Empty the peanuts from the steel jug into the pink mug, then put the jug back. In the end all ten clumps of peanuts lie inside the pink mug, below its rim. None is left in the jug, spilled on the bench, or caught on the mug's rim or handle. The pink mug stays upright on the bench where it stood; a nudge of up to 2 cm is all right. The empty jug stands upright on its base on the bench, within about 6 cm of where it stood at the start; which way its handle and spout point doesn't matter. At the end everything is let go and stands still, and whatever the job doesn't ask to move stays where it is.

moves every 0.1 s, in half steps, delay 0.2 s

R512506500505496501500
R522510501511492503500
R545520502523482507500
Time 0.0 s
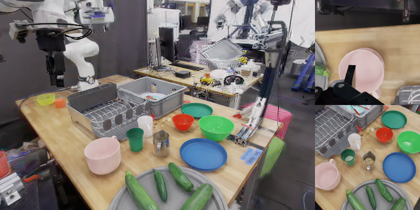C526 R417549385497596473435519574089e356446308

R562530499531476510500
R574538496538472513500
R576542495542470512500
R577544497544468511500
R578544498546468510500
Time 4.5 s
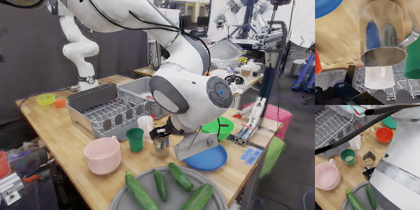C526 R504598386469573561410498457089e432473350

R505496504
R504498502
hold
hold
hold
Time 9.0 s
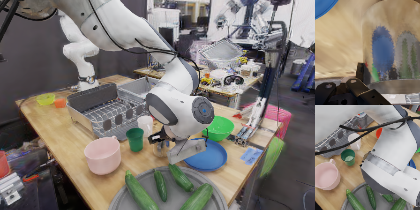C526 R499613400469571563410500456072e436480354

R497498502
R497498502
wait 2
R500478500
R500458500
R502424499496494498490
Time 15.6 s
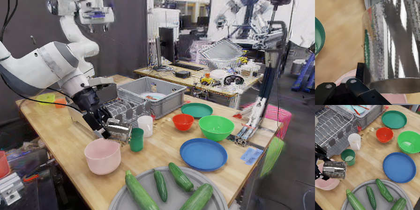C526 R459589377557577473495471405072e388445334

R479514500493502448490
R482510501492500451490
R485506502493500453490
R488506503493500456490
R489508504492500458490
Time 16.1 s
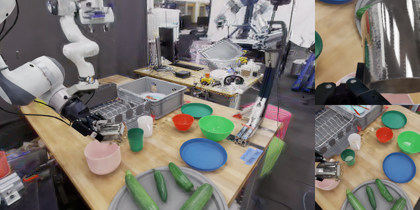C526 R455590377579554470484471406072e387448347

R488512503492500458490
R487514501491500461490
R483516498491502461490
R481518495491504461490
R480518493489506462490
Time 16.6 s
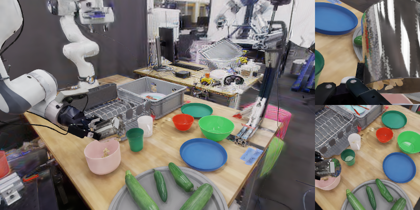C526 R454589378591530471478475406072e385455362

R477518493490506464490
R480520489491506473490
R481520488493506481490
R484518484494508490490
R487512482494508494490
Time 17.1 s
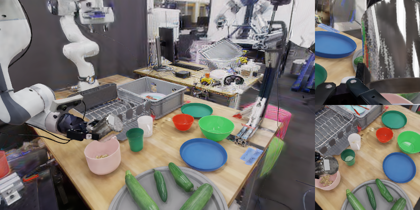C526 R452589380595509471474479406072e383465376

R487510482494508497490
R486508480495508499490
R488508484496506500490
R491508489
R496504493
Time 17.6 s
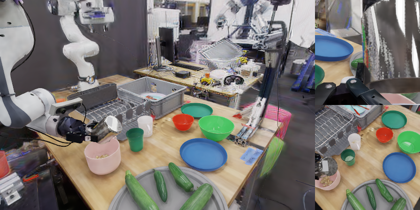C526 R451590379595505469471479407072e382469379

R500502496
hold
hold
hold
hold
hold
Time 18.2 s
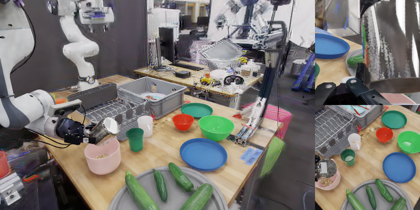C526 R450591378595504468470478407072e382470380

R503498501500500507490
R505498501500500516490
R510500501502498531490
R514498501506498545490
R518490499511498554490
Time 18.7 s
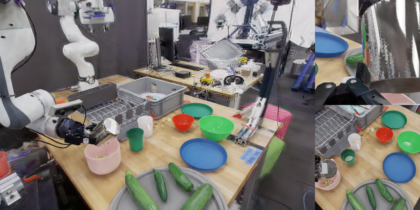C526 R451592377594506467469476408072e383469379

R519478496514498556490
R519464496522502554490
R514454496528504551490
R517452502534508547490
R519454505538510545490
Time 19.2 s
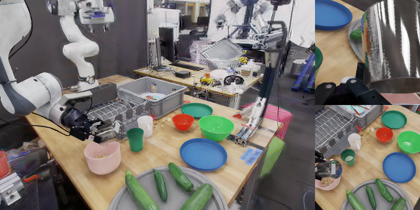C526 R454592378587535464472475407072e388457363

R522462506540512544490
R523470507540514544490
R523478512539516542490
R525484515539516542490
R530488524540516541490
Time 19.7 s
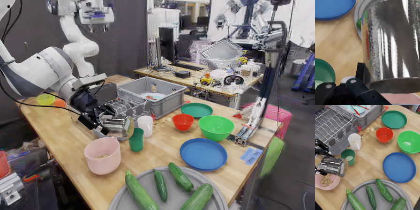C526 R461585380571563467467488406072e388447342

R534492531542516540490
R540494532541514539490
R541496534541514539490
R544496535540514537490
R545498537542514536490
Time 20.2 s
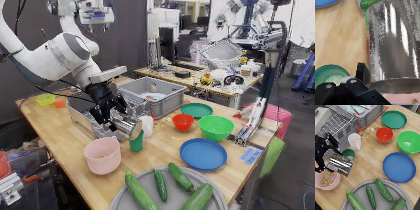C526 R468584383547585476454500411072e390445333

R547504537541514534490
R552508537540514532490
R556512537537514532490
R562514535536514530490
R564514534538516529490
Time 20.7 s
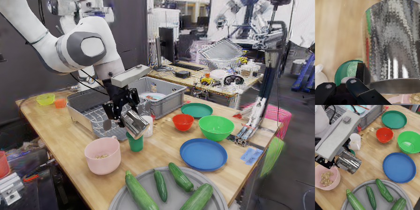C526 R474584387521598494441508420072e393446333

R565516532536516530490
R560518532534516531490
R561518534533516532490
R561520534533516532490
R563524533535516533490
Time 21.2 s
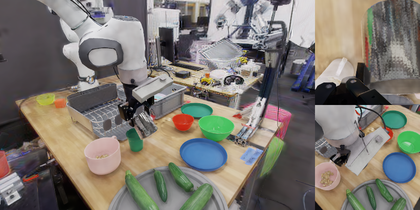C526 R482586391499598518428512431072e401449339

R562528531535516533490
R562534526535516533490
R558540524534518534490
R555544523534518534490
R552554521533518532490
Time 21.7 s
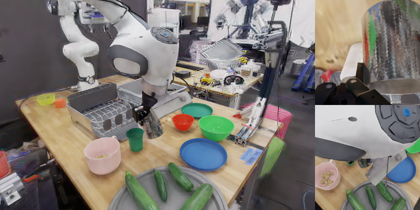C526 R490589396481589541418508444072e414456343

R546560519532518530490
R539574514525512523490e590578496
R531580510516508516490e580574497
R525572506510504508490
R517564506505502504490
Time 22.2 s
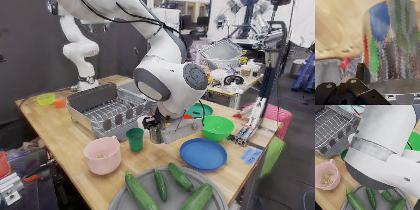C526 R496597399470574561411501455072e428467343

R515552505
R511544503
R510540501
R510532497
R510532494
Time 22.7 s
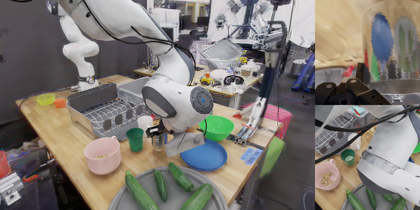C526 R498606401468570564410499457072e436474343

R509532492
R509534492
R508532493
R508530493
R508526493
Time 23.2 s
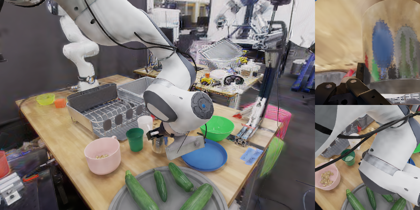C526 R498609401468570564410499456072e437476344

R509522492
R508520490
R508518490
R508518490
R508518490
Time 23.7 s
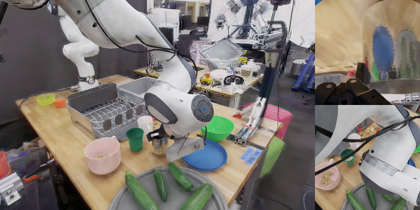C526 R498610401468569564410499456072e438478344

R507518491
R506514494
R503508498
hold
hold
hold
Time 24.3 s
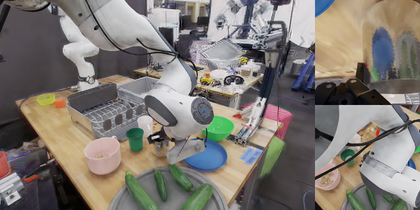C526 R499613400469570564410500457072e439479344

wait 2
R498500501500500500517
R498500501500500500517
R498500501500500500517
R497500499500500500511
hold
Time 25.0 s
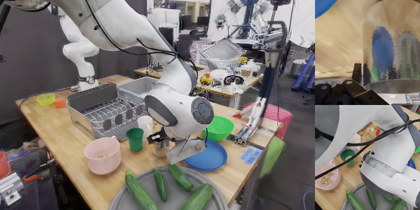C526 R499613400469571564410500457082e439479344

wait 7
R504486486
R509472476
R516442460492500498500
R521414448487498494500
R515392454473498490500
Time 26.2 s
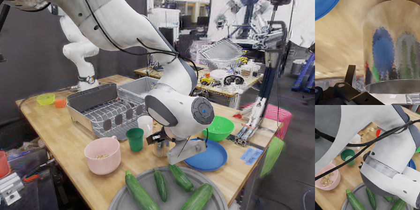C526 R500612399470571564410500457089e438478344

R501382462462498487500
R486382480454500485500
R475388494450500483500
R469400502452502482500
R469408502452504482500
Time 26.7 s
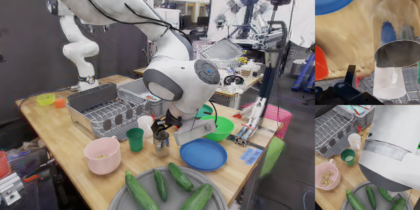C526 R506596394476583551410501456089e429468344

R472432496463504484500
R479450487473504490500
R486472480484506496500
R491486473489506497500
R496492473492506498500
